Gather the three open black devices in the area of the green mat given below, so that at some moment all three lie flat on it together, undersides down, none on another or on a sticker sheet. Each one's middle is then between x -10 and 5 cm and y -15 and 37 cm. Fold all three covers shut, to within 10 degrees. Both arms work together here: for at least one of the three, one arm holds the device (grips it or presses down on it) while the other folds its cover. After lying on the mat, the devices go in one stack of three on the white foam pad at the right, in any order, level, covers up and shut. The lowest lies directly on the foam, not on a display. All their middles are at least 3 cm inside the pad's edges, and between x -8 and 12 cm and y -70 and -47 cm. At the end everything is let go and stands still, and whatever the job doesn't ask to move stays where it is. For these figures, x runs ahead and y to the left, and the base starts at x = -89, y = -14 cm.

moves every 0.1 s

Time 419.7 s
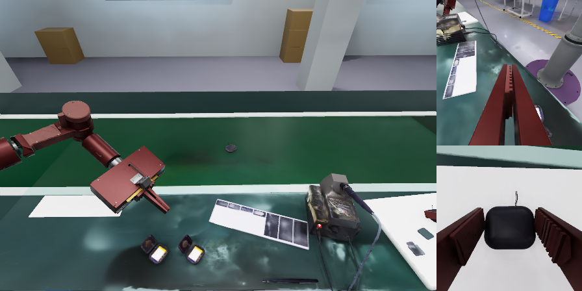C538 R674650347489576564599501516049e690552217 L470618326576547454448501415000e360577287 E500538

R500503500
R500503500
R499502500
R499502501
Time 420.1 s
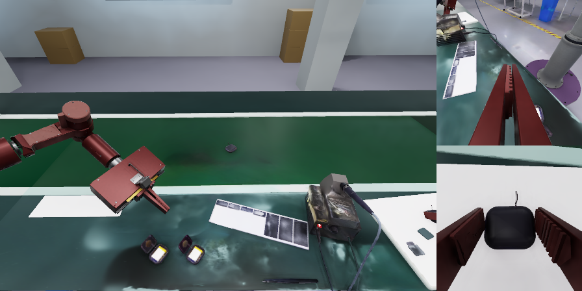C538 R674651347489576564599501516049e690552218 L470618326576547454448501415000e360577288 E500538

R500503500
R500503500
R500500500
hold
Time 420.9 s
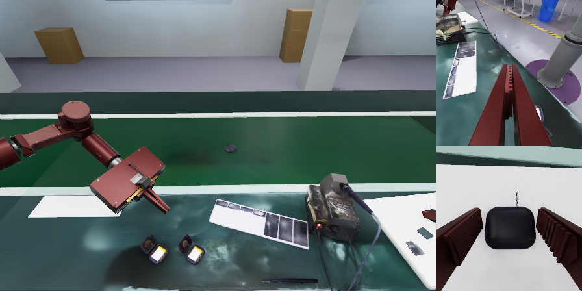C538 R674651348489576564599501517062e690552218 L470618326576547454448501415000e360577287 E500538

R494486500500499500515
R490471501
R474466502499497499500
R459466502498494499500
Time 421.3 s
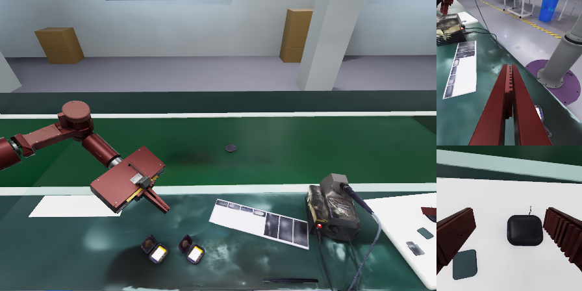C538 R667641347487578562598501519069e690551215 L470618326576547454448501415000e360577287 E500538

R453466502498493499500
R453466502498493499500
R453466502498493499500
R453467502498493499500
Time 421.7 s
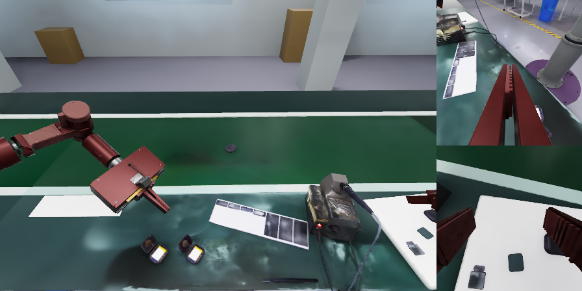C538 R647628347482580557596500529069e689550219 L470618326576547454448501415000e360577287 E500538

R453467502498493499500
R453467502498493499500
R452467502498493499500
R452467502498493499500
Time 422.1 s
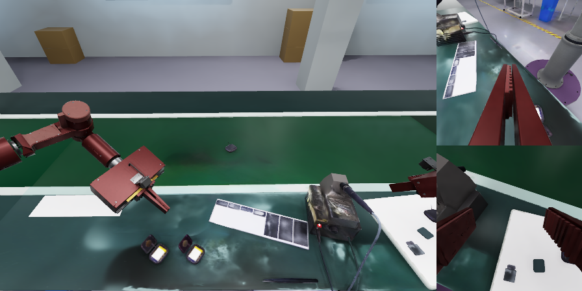C538 R627614348478582553592500538069e688547228 L470618326576547454448501415000e360577287 E500538

R452467502498493499500
R452467501498493499500
R453467501498493499500
R453467501498494499500
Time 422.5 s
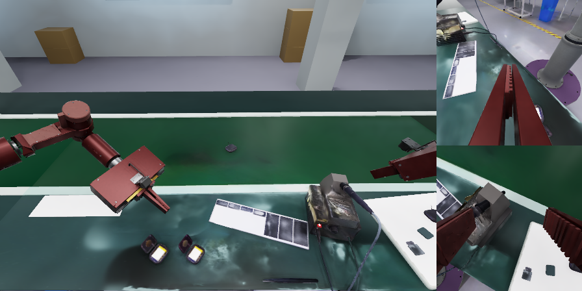C538 R608600348475584547588500547069e684543240 L470618326576547454448501415000e360577287 E500538

R463475501499495499500
R473483501499496499500
R487492501
R496498500
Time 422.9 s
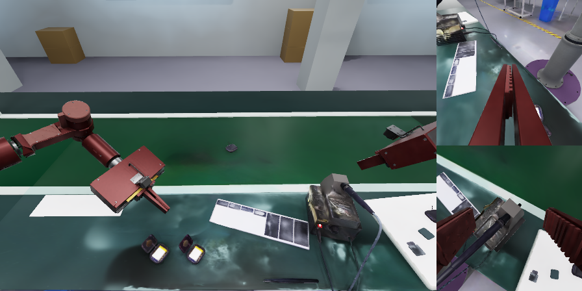C538 R598594348473585545586500551069e680539248 L470618326576547454448501415000e360577288 E500538

hold
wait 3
R494504502e498500505
R479515506500498498500e490499519
R456530509501496495500e480500538
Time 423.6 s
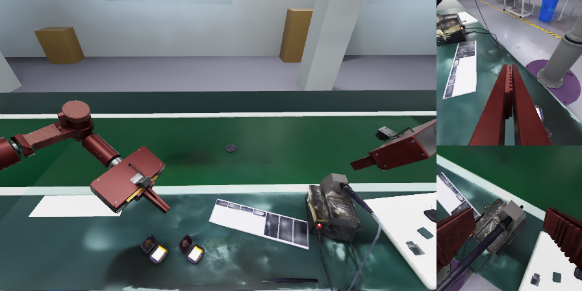C538 R593598350475585546586498551069e676539253 L470618326576547454448501415000e360577287 E500538

R433544508502493494500e468503554
R411553502502489495500e456507563
R394559491503487497500e445514567
R381560476504484500500e436521565
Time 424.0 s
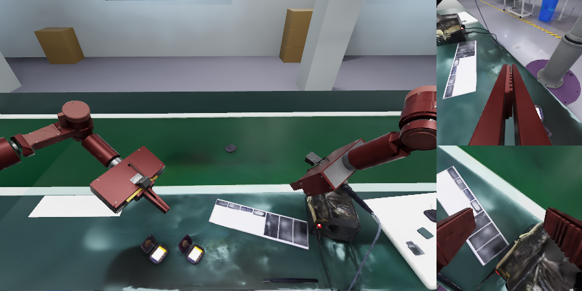C538 R555619350473584546577491563069e658543277 L469618326576547454448501415000e360577287 E500538

R373557458503482503500e429528559
R375549443502481506500e427531549
R384539433501482509500e431532537
R402528432499484509500e440529526
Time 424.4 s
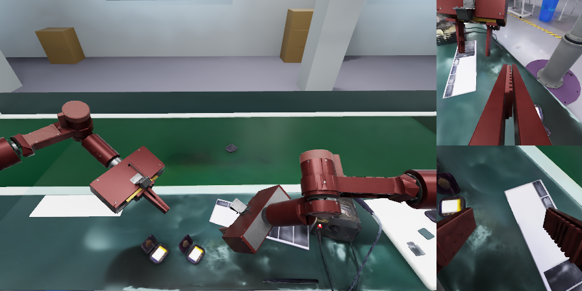C538 R506637327454579539560496580069e631554296 L469618326576547454448501415000e360577287 E500538

R427519441498487508500e453523516
R457510462499493505500e472514508
R484504484500497502500e489506503
R497501496
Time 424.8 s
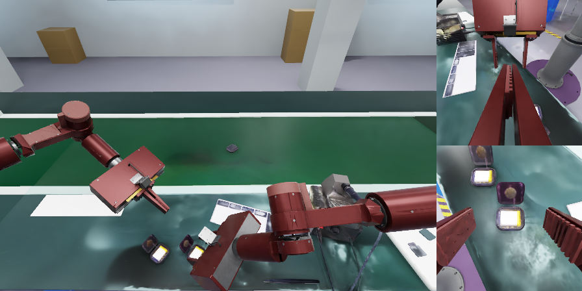C538 R490641314445577534553500585069e619560300 L469618326576547454448501415000e360577287 E500538

hold
hold
hold
R496509501e492497502
R489526505e477489505
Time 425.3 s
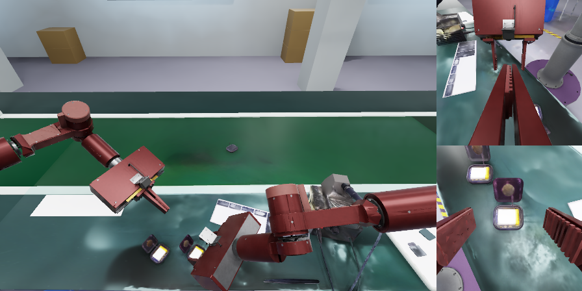C538 R489645315445577534553500585069e617559301 L469618326576547454448501415000e360577287 E500538

R486538509e465483507
R490531509e470486505
R496513504e486494502
R499503500
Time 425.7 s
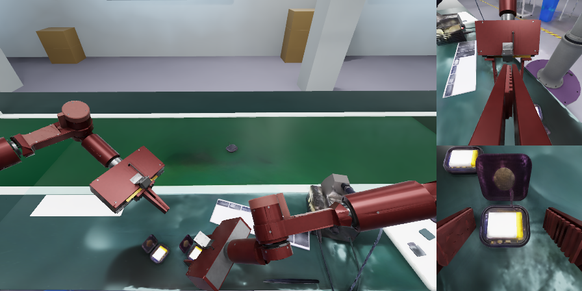C538 R486654318445577534553500585069e608554302 L469618326576547454448501415000e360577287 E500538

hold
hold
hold
R500500500500501500460
R500500500500501500460
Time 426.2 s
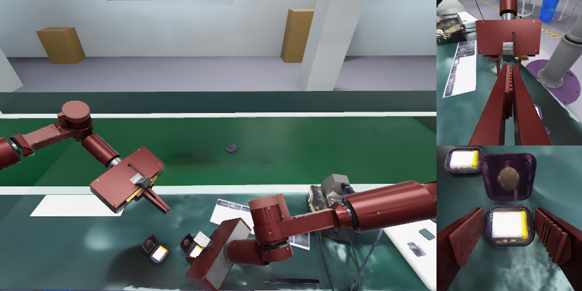C538 R486654317445576534553500584049e608554302 L469618326576547454448501415000e360577287 E500538

R500500500500500500460
R500500500500500500460
R500500500500500500460
hold
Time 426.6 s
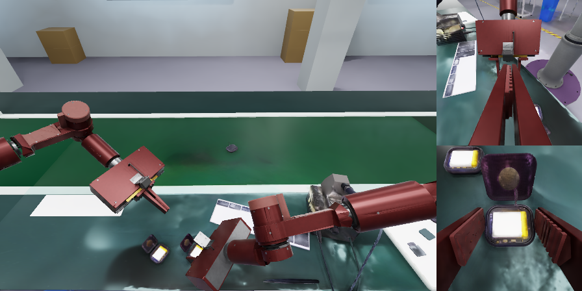C538 R486654318445577534553500585049e608554302 L469618326576547454448501415000e360578288 E500538

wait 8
L506529500e507510502
L516584496e519528504
L517597490e522533503
L509552491e512519501
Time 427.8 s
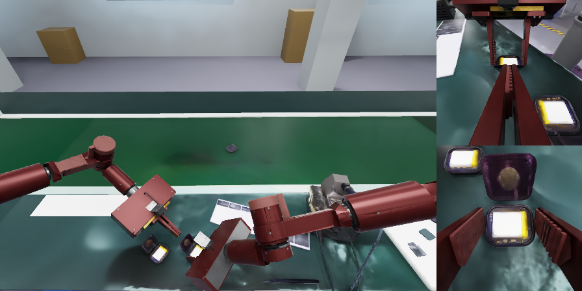C538 R486654318445577534553500585049e608554302 L474645324575547454447501415000e365585288 E500538

L502510498
hold
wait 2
L503500498
L506500496
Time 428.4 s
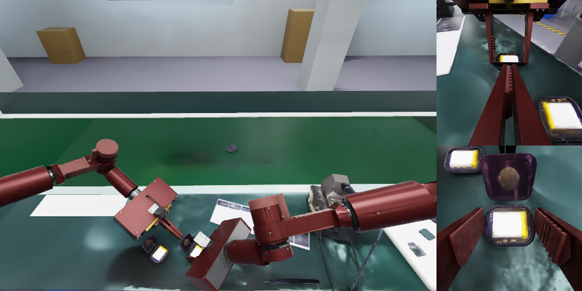C538 R486654318445577534553500585049e608554302 L475646323576547454448501415000e366586288 E500538

L507500495
L508501496
L508501496
L507500496
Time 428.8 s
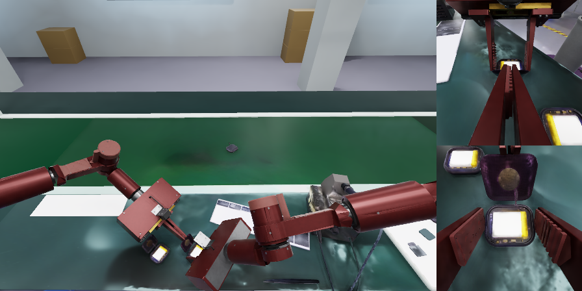C538 R486654318446577534553500584049e608554302 L478645322576546454448501415000e366586288 E500538

L507500495
L508501495e502507499
L507501495e502508498
L507502495
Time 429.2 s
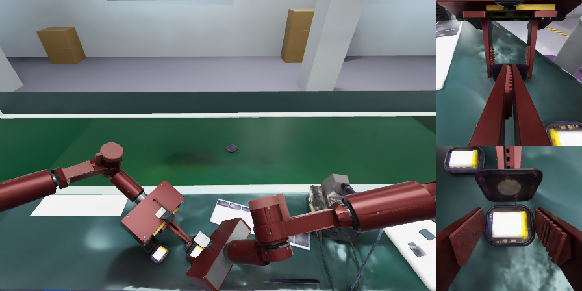C538 R486654318446577534553500585049e608554302 L481646320576547454448501415000e367588288 E500538

L507502496
L507502496
L504501497
L503502498
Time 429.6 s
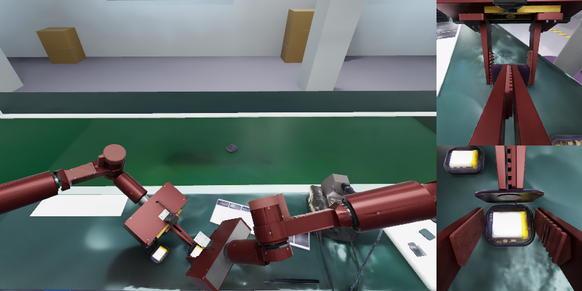C538 R486654318446577534553500585049e608554302 L484646319576547454448501415000e368589288 E500538

L504503498
L503503498
L502503498
L503503498
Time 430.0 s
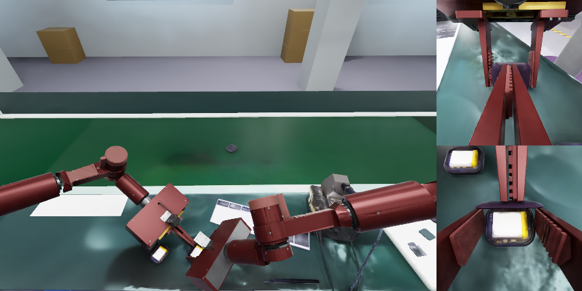C538 R486654318446577534553500585049e608554302 L485647318576547454448501415000e368589288 E500538

L503503498
L502503498
L502503498
L502503499
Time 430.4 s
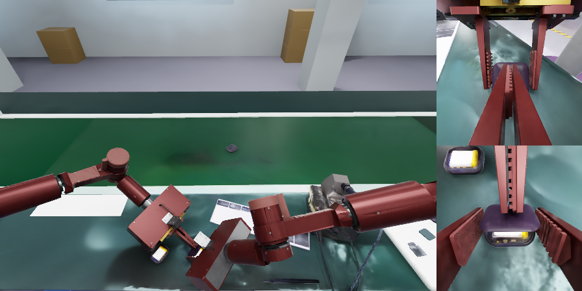C538 R486654318446577534553500585049e608554302 L486648318576546454448501415000e368590288 E500538

L501503499
L501503499
L501502499
L501502499
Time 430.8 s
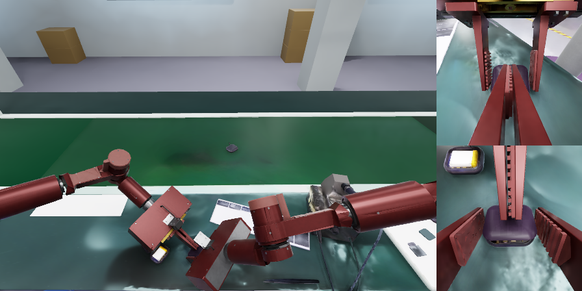C538 R486654318446577534553500585049e608554302 L486649317576546454448501415000e369590288 E500538

L502503499
L502503499
L501502499
L500502499
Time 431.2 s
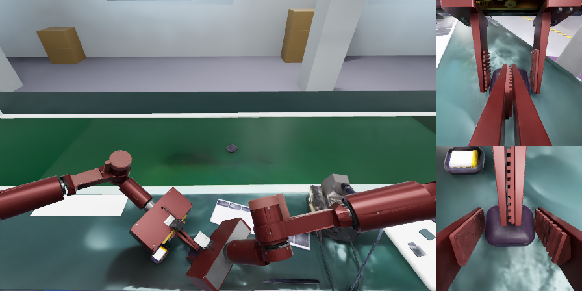C538 R486654318446577534553500585049e608554302 L487649317576546454448501415000e369590288 E500538

L500503499
L500502500
L501502500
L501503499
L501503499
L500502500
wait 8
L500498500
L500494499
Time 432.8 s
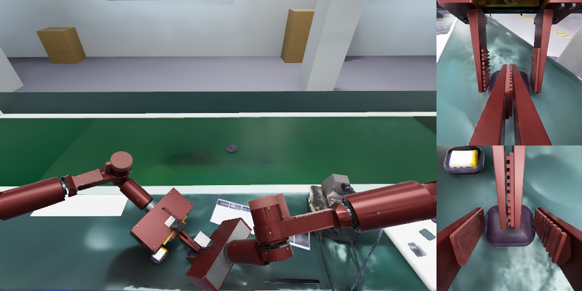C538 R486654318446577534553500585049e609553302 L488650316576546454448501415000e369590288 E500538

R502493501 L491487501
R505484501 L482482504
R520477505 L470477507
R533474510 L462473508
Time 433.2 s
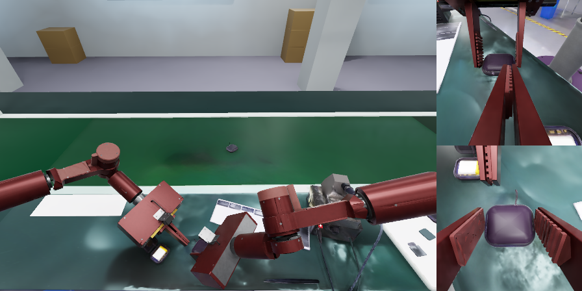C538 R491647318445577534553500585049e614547301 L478642318576547454448501415000e363587287 E500538

R539472513 L459472509
R540472513 L459473509
R541471513 L460472509
R541471513 L460472508
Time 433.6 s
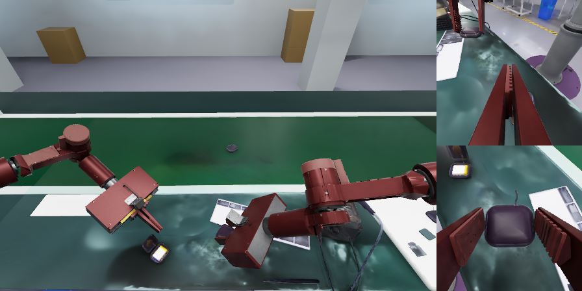C538 R507635323445577534552500585049e630535294 L462631321575547454447501415000e354581283 E500538

R541472513 L459472509
R541472513 L459472509
R536474511 L464475508
R532477510 L468478507500500501500
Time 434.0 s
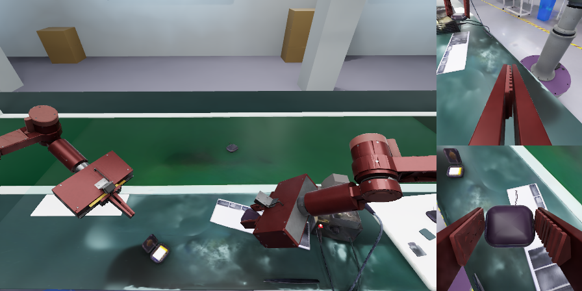C538 R523624327445577534552500585049e645527284 L446620325575547454448500415000e349576279 E500538

R518488506 L482488504
R505497502 L495497501e500505499
Le501507499
hold
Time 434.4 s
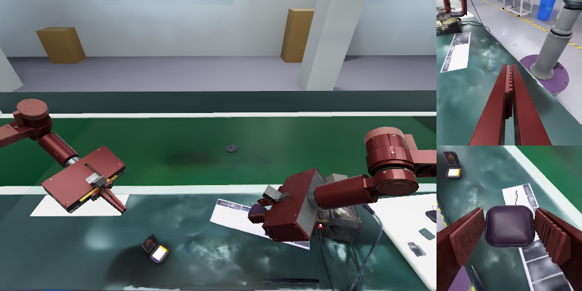C538 R526622329445576534553500585049e649526281 L442617326575547454448501415000e348575279 E500538

hold
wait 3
R508496508500502499490e505500497
R529484529501507499490e518503487
R557469551502514499490e535506474
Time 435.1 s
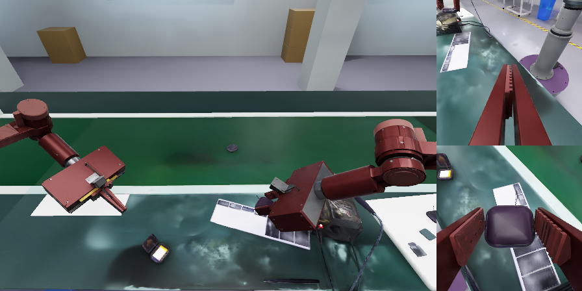C538 R535618336449577538559499581049e654527276 L442617326575547454448501415000e348575279 E500538

R584458562502518499490e546510461
R602452558501519500490e550513452
R611452545500519501490e547515447
R605458528499517502490e540516449
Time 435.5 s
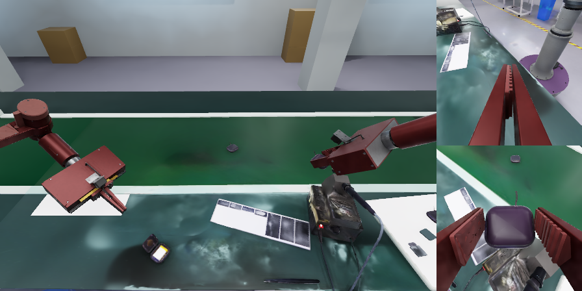C539 R574595356461577551578497563049e670529256 L440614324575547454447501415000e346572278 E500538

R586467514498513503490e529514457
R554480505498507503490e517509472
R521493501499503501490e507504489
R504499500
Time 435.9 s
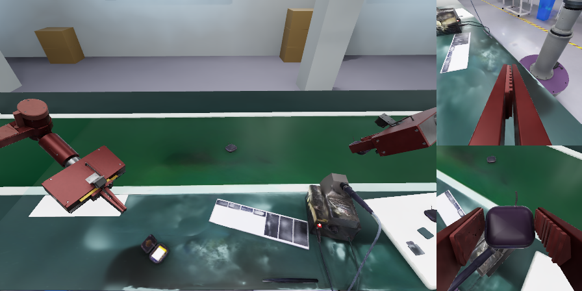C538 R595591360464577553583500556049e679536248 L442617326575547454448501415000e348576279 E500538

hold
hold
hold
R513512504500502502490e505507494
R551542510500508505490e514521479
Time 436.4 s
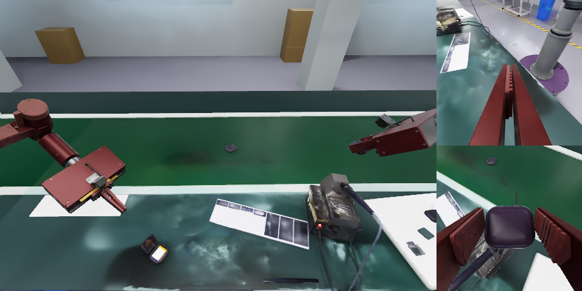C538 R599594362463575555584502554049e680538245 L442617325575547454448501415000e348576279 E500538

R601580509499516506490e523534458
R642607493498523504490e524536442
R593568488498515501490e514519462
R597565472499515498490e510512460
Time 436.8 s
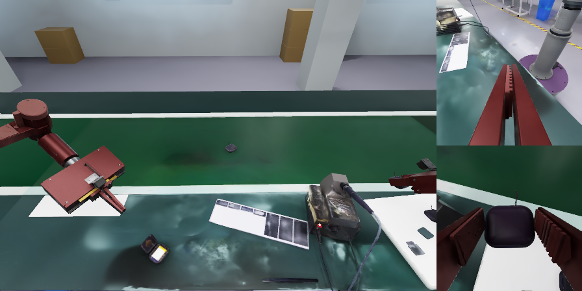C538 R644627360475575562595506532049e688549228 L442617325575547454448501415000e348576279 E500538

R620573458500518495490e509510450
R582552463497513496490e505506467
R541524478499506497490e502501483
R520511490500503498490e501500492
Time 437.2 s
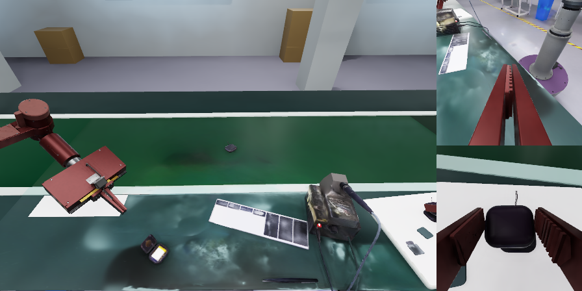C538 R673645348488576564598501517049e690551216 L443617325575547454447501415000e348576279 E500538

R508505495
hold
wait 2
R500501501
R500502501
